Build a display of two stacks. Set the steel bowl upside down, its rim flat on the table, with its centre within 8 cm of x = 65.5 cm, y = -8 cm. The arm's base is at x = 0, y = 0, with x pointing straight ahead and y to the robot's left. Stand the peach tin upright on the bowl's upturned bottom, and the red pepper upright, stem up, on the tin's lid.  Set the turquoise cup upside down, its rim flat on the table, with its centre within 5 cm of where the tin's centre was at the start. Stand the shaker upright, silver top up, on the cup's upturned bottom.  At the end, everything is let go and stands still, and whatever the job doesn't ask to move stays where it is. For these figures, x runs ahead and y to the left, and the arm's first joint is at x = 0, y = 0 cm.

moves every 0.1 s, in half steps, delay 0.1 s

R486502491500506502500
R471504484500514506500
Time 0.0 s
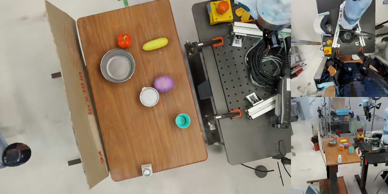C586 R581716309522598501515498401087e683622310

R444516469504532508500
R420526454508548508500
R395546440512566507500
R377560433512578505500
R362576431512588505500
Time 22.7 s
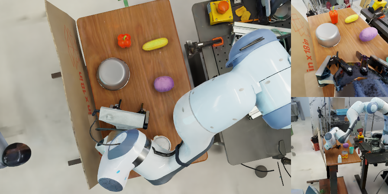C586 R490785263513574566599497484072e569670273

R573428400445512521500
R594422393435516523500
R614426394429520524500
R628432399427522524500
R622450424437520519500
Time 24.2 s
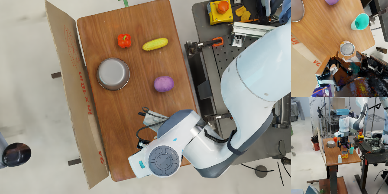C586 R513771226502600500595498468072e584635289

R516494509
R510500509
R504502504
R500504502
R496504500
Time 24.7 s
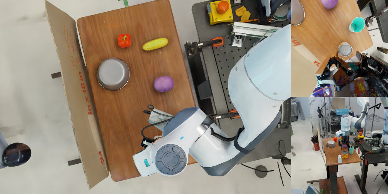C586 R516769228501600500594499467072e586632289

R496504500
R496504498
R496502496
R496502496
R496502496
R496502496
R496502496
R492510494498498502515
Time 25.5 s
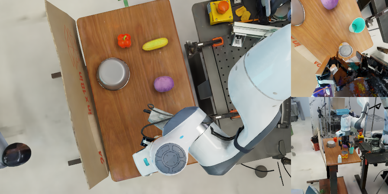C586 R515769228501600500594499467072e586632289

R489516489498498504515
R488538491498496504513
R490560493
R492572498
R492576498
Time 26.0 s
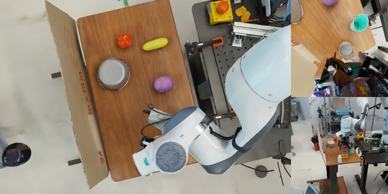C586 R515773227499600499595500467087e585634289

R494564500502500498500
R498548502
R496528500
R494514500
R492508498
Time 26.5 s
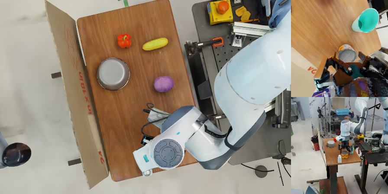C586 R516782228501600498595498468087e580639287

R492504498
R494506498
R496506500
R498506500
hold
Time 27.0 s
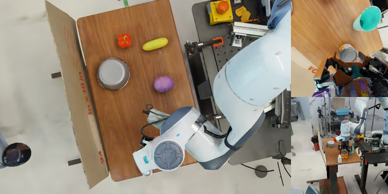C586 R515783228500600499595500468087e580640287

hold
hold
hold
hold
R502498500502500500460
R502498500502500500460
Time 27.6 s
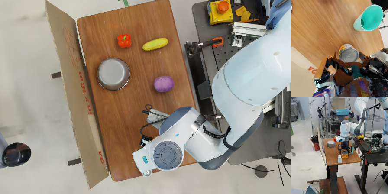C586 R514783228500600499595500468086e579640287

R502496502502500498460
R502496502502500498460
R502496504502500498460
R504498504502500498460
R506494508502502496460
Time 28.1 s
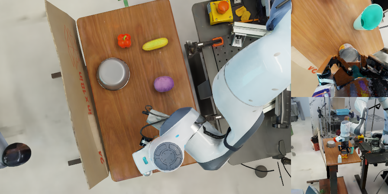C586 R514783227500600500595500468065e580640287

R505492512502504496490
R495480528502514496490
R482466543500522496490
R458452574500536498490
R441440599498548498490
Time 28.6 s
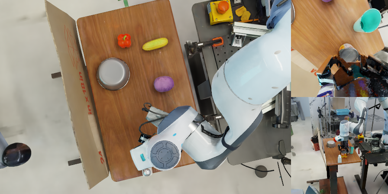C586 R513782231501600501592499461065e580640288

R425436622498558500490
R421436634498564500490
R417438638498570498490
R417442636498572498490
R415448632498572498490
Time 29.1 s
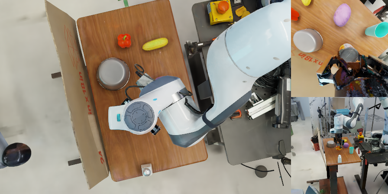C586 R496772255501600501571500430065e581636295

R413452632496572498490
R417468622496568498490
R418482614496566498490
R431506586494554498490
R445528563494542498490
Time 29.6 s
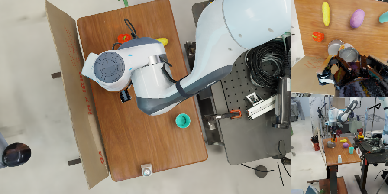C586 R480764282500600502534502406065e580637301

R456540534494528500490
R463542516494518502490
R472536502494510504490
R476528499494506506490
R486520501494504504490
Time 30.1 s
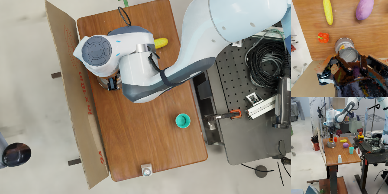C586 R474769289500600501520501402065e575642303

R494518504496502500490
R496512504
R496510502
R496508500
R496508500
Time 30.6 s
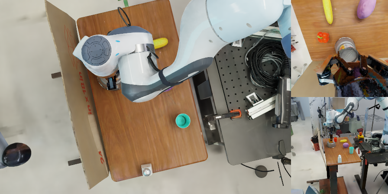C586 R473770290500600501519501402065e575644303

R496508500
R496508500
R496506500
R498504500
hold
hold
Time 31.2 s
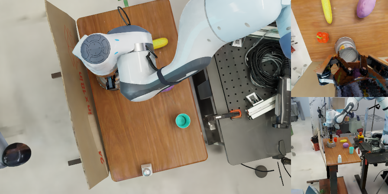C586 R473771290500600500518500402065e574644303

hold
hold
hold
hold
hold
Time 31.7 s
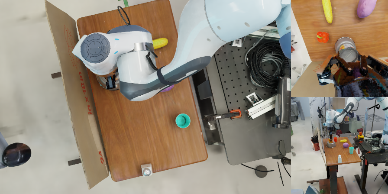C586 R472771290500600500519500402065e574644304

hold
hold
R502502498500500500523
R502502498500500500523
R502502498500500500523
R502498500500500500516
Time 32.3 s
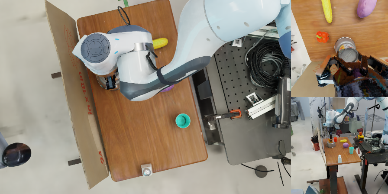C586 R472772289500600499519499402075e574645304

R500484502500500500508
R500472502
R508446500502504500500
R518422497504508500500
R543394482506524500500
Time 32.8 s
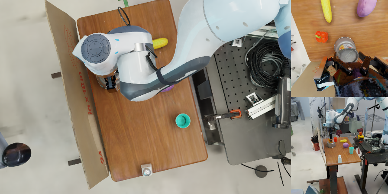C586 R472771289499600499519499402087e575644303

R572374468508540500500
R609382444504556498500
R636398427500568498500
R672442421493576482500
R697480420486580469500
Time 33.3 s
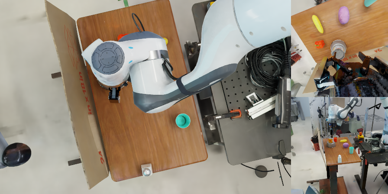C586 R481755278498600498493498400087e584633300

R698516422476582453500
R692536424469580442500
R672544425462574430500
R654546426458568422500
R619536438462556426500
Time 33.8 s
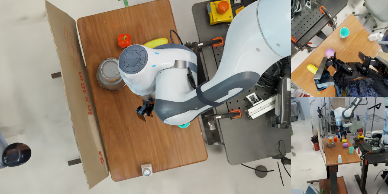C586 R515761260523593473445489417087e592627298

R589532449468544432500
R554522465477530449500
R527512473486520463500
R507498480493512478500
R501488484499506486500
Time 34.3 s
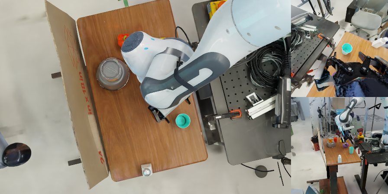C586 R530769254542575449426496433087e584633303

R499480486501504490500
R501478490501502490500
R502480492501502490500
R502482496501502490500
R502486498500502492500
